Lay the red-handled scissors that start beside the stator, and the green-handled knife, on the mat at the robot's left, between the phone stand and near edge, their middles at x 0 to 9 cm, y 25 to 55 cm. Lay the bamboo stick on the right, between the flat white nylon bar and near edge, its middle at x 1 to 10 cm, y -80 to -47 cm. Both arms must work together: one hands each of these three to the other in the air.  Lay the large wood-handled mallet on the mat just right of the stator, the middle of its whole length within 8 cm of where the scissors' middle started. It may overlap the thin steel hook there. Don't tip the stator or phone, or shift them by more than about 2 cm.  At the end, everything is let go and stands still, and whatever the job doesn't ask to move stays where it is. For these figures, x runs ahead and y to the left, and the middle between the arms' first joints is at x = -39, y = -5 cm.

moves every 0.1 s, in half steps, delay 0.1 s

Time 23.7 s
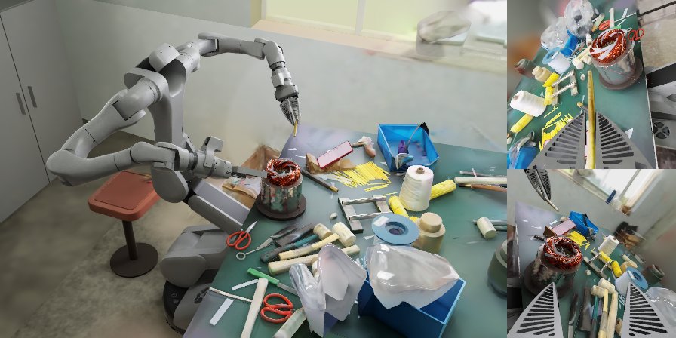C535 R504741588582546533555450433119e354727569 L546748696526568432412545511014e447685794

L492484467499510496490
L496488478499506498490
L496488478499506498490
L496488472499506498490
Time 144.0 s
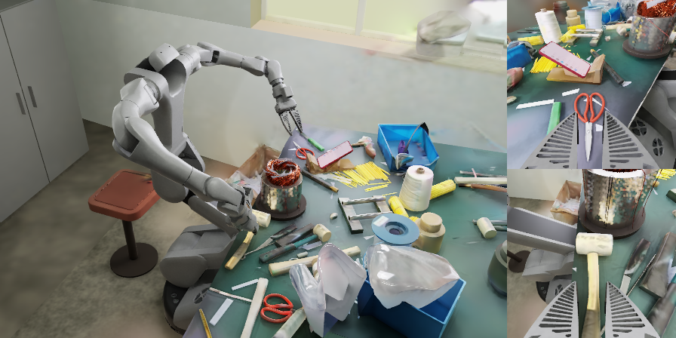C535 R497792577513584552595504469048e411682539 L552787743532565431408505462043e445697794

R497478491
R498476490501502504500
R497472491
R497472486501500504500
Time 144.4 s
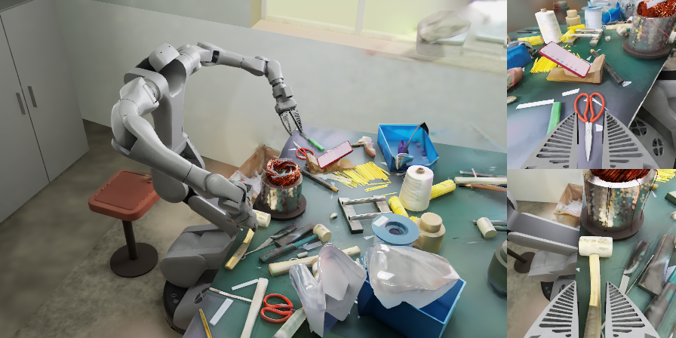C535 R496787575511584553595507469048e410681539 L552787743532565431408505462043e445697794

R498472488
R500470489501502502500
R501468491501502504500
R498470490e506478500
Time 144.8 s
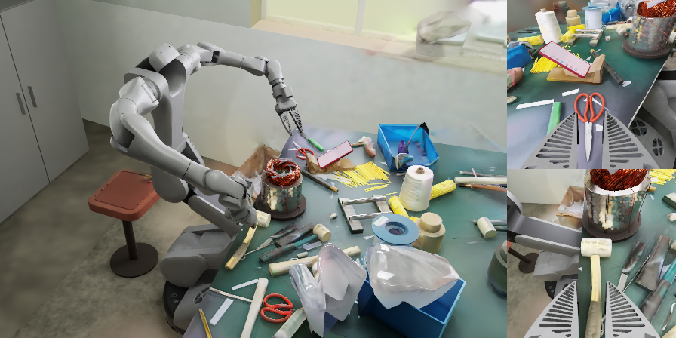C535 R495782573509584554595510469048e410679539 L552787743532565431408505462043e445697794

R500476489e506480500
R504484492
R503492497
hold
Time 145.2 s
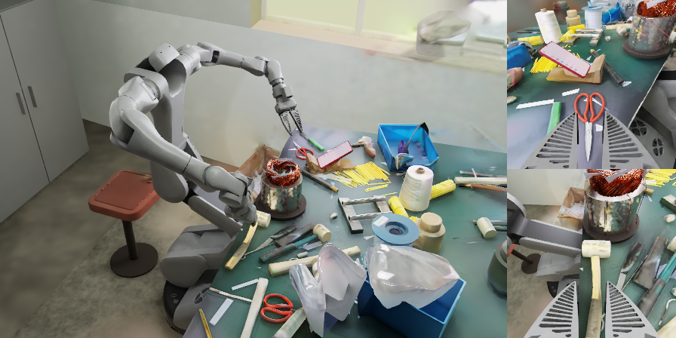C535 R495779572509584554594510469048e410677539 L552787743532565431408505462043e445697794

hold
hold
hold
hold
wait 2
